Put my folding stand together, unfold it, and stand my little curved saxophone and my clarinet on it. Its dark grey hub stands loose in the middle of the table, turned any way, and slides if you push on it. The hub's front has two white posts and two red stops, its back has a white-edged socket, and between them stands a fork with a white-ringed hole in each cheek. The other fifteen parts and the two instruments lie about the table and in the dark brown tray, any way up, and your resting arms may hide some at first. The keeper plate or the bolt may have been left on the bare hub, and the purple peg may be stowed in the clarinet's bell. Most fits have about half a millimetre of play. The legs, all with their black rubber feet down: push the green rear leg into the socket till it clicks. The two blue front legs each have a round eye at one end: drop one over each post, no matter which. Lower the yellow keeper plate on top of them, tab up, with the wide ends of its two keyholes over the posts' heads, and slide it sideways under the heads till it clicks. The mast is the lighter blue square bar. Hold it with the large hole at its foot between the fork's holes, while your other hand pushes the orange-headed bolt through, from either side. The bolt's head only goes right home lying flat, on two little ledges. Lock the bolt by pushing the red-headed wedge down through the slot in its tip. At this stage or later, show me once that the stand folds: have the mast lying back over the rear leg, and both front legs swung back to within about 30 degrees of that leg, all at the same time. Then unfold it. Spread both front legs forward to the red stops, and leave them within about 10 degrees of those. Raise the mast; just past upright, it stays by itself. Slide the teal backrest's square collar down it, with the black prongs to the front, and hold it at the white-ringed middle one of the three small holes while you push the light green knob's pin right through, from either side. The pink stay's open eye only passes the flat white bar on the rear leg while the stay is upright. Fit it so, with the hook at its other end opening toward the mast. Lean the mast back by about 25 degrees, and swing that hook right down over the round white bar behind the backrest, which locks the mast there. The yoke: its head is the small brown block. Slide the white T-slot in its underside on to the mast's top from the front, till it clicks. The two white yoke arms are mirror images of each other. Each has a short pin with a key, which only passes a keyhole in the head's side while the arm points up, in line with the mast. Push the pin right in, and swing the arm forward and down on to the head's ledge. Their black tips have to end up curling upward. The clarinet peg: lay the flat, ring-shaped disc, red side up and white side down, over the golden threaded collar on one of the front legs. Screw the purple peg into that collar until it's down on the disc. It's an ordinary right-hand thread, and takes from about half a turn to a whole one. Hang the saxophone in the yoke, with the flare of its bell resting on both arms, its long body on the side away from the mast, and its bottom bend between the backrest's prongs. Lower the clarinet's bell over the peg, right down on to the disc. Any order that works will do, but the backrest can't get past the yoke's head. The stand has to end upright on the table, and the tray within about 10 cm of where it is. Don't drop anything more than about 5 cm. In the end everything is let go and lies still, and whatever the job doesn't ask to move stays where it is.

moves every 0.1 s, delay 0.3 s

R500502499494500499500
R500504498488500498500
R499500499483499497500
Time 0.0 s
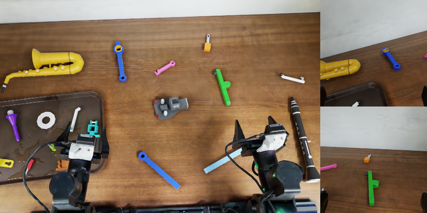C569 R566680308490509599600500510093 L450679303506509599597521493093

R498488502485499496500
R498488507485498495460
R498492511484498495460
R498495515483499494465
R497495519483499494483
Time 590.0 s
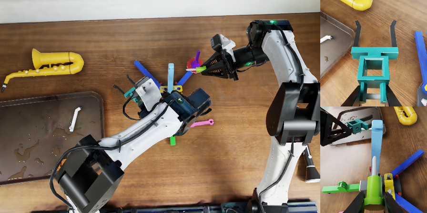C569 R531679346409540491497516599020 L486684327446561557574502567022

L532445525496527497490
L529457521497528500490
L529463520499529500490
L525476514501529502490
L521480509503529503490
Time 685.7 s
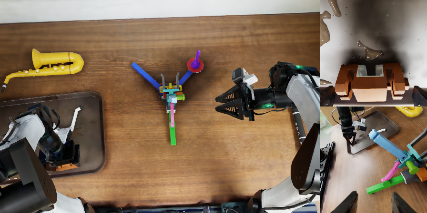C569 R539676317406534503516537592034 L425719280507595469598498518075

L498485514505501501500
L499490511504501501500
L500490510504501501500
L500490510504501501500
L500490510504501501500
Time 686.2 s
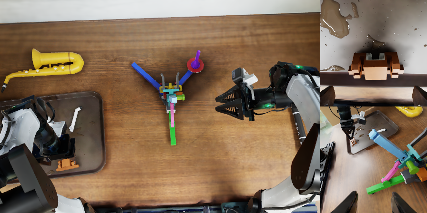C569 R539676317406534503516537592034 L424713282507595470598499518075

L499492509504501501500
L500495505
L501498502
hold
hold
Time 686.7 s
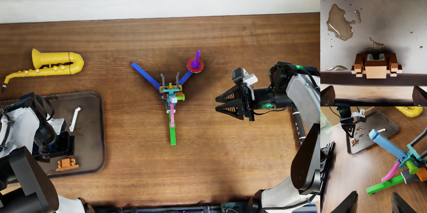C569 R539676317406534503516537592034 L423711284505596473598500518075

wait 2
L501510500500499499500
L501517499500498500500
L502519497
L505523491497498498500
L507525488496498497500
L507524487495498497500
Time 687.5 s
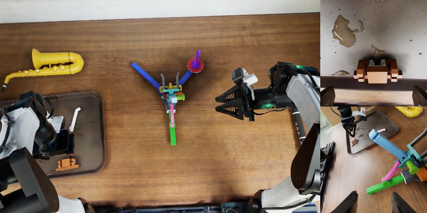C569 R539676317406534503516537592034 L422711287503597477598501518075

L507521486495498496500
L506520486495498497500
L506519486495499497500
L506519486495499497500
L505519486495499497500
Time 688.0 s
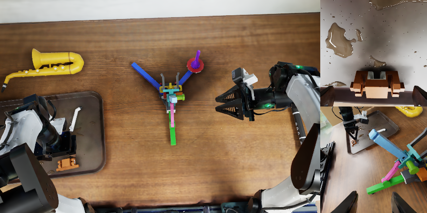C569 R539676317406534503516537592034 L423716287503597478598501519075

L506518486495499497500
L506515486495499497500
L505513487495499497500
L505512488496499497500
L505512488496499497500
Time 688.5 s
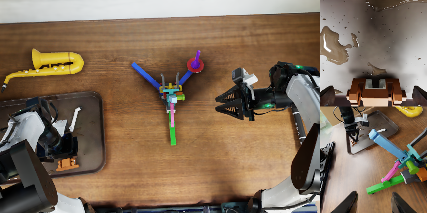C569 R539676317406534503516537592034 L423719286504597477598501519075

L505511487496499497500
L505511487495499497500
L503508490496499498500
L501505495
L500502497
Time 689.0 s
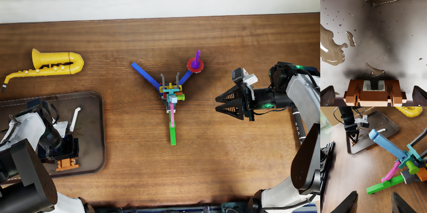C569 R539676317406534503516537592034 L424721285504597476598500519075

hold
L500500499500500500464
L500500500500500500464
L500500500500500500483
L500500500500500500489
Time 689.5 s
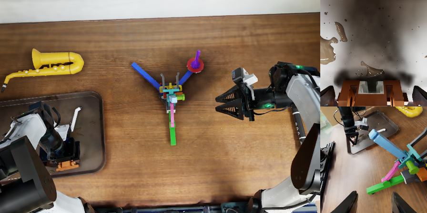C569 R539676317406534503516537592034 L424722283506596473598499520066

L500500500500500500488
L500500500500500500488
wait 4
L500489500
L500477500
L497474506502507500490
L492474519507514502490
L491478525508521502490
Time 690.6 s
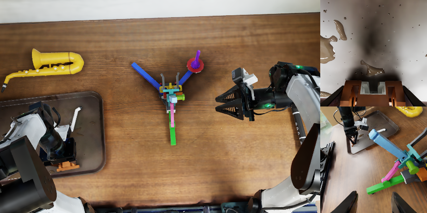C569 R539676317406534503516537592034 L425722281507596471598499520051

L493480523506525501490
L496481525506528501490
L497481527505529502490
L500482528505530502490
L501484529504530502490
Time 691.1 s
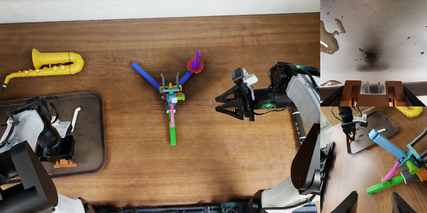C569 R539676317406534503516537592034 L425716284505596473600496505051

L504486529503530502490
L506487529503530502490
L508488530502530502490
L510488531502529502490
L512490532502529502490
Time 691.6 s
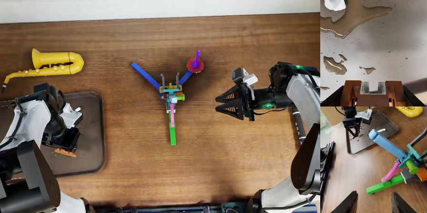C569 R539676317406534503516537592034 L426712294498598478596496472051

L514490532502529502490
L516491532502529503490
L517491533502529503490
L519492533502529503490
L520493533502529503490
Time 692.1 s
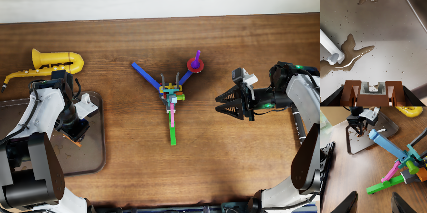C569 R539676317406534503516537592034 L432711304492598482581496442051

L521494533502529503490
L522494533503529503490
L523495533503529503490
L525495533503529503490
L525496533503529503490
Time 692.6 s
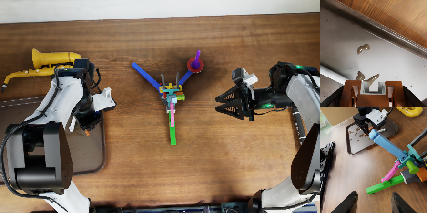C569 R539676317406534503516537592034 L441711314486598486558497419051

L526497532503529503490
L526498530503529503490
L527499529503529503490
L527500526503529504490
L528500525503529504490
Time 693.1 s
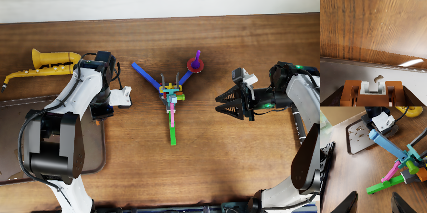C569 R539676317406534503516537592034 L451712324482598492528497404051

L527501523503529504490
L527502522503529504490
L526503518502529505490
L525503515502528505490
L519499513502521504490
